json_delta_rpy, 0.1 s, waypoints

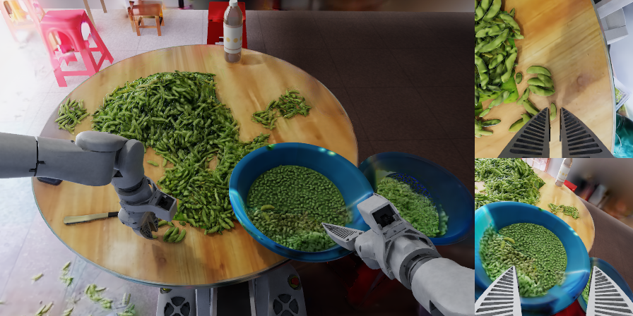R 363 -259 231, 76 2 -65, 34 -86 37, 119. L 419 226 39, 0 1 -100, -94 34 1, 17. Camera 37 20 825, 63 -4 -77, -3 -100 3

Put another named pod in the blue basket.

{"left": {"position": {"x": 2.7, "y": 0.5, "z": -10.7}, "rotation": {"roll": -0.1, "pitch": 0.0, "yaw": -0.1}, "grip": 0.16}}
